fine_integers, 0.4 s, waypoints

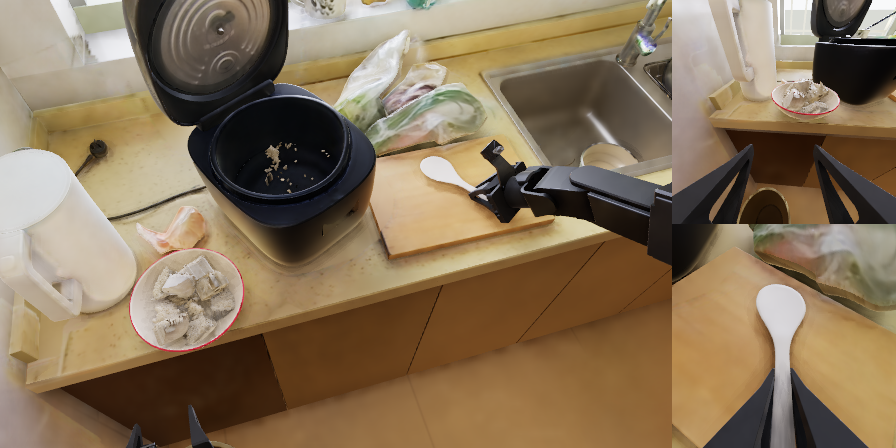R 589 -347 32, 63 34 -70, 53 -85 7, 16. L 308 252 91, 97 7 -23, 7 -100 -1, 68. Camera 113 71 773, 54 -15 -83, -27 -96 0
58940,-34699,3163,-26476,-8004,-11319,1599,30773,25241,9076,-24241,-792,-19109,6785

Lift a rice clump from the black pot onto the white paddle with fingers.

58904,-34668,3068,-26428,-8009,-11384,0,30789,25245,9093,-24224,-782,-19123,6798
